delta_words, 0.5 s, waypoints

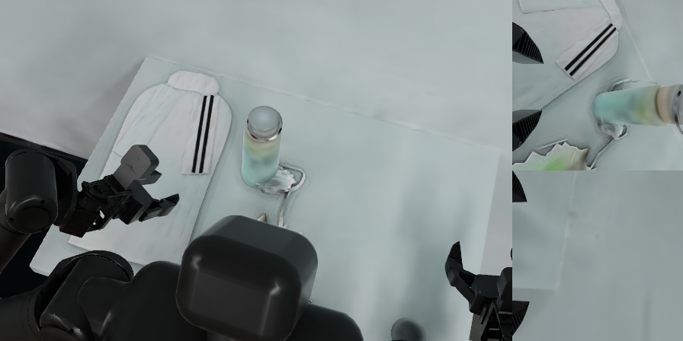R 411 1053 487, 7 25 96, 100 -2 -7, 94. L -183 1104 624, 44 71 55, 65 17 -74, 51. Camera 2011, 0 86 52, 100 0 0

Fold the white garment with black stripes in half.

L left 68 down 68 near 57 tipnear 3 cw 29 tipleft 20 close 1
